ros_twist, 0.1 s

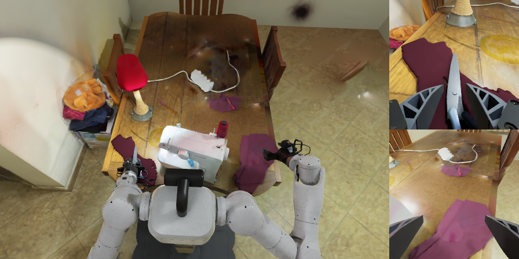R 357 -413 267, 73 31 -61, 38 -92 -2, 89. L 347 321 36, 81 12 -57, 15 -99 0, 43. Camera -182 -26 1272, 53 0 -85, 5 -100 3

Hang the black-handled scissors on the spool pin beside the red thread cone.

right_twist: {linear: {x: 0.000, y: 0.000, z: 0.000}, angular: {x: 0.00, y: 0.00, z: 0.00}}
right_gripper: {position: 0.089}
left_twist: {linear: {x: -0.002, y: 0.002, z: -0.005}, angular: {x: 0.00, y: 0.00, z: 0.00}}
left_gripper: {position: 0.042}
